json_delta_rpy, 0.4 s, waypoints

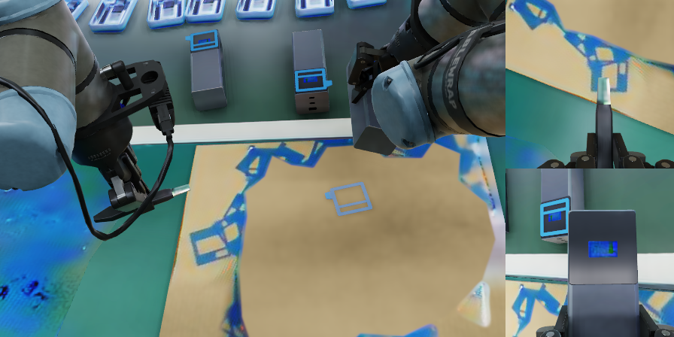R 571 -59 101, 22 41 -89, 5 -91 -41, 56. L 386 239 125, 3 -8 -100, -93 -38 0, 17. Camera -12 -16 673, 62 16 -77, 9 -99 -14

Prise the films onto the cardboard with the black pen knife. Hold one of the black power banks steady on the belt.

{"right": {"position": {"x": 116.8, "y": -37.5, "z": -9.0}, "rotation": {"roll": -15.9, "pitch": -0.8, "yaw": -13.6}, "grip": 0.18}, "left": {"position": {"x": -0.1, "y": -0.4, "z": 0.5}, "rotation": {"roll": 0.1, "pitch": 0.0, "yaw": -0.1}, "grip": 0.00}}
